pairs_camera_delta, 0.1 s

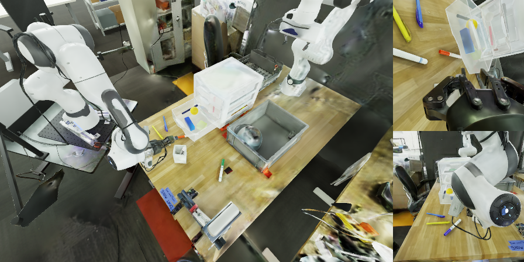R -126 49 950, 64 -26 73, 59 -45 -67, 34. Camera 924, 0 -59 -81

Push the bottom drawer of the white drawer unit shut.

position x=-10 y=-21 z=+39 rotation rx=-10.9 ry=+5.8 rz=-6.8 grip=+1
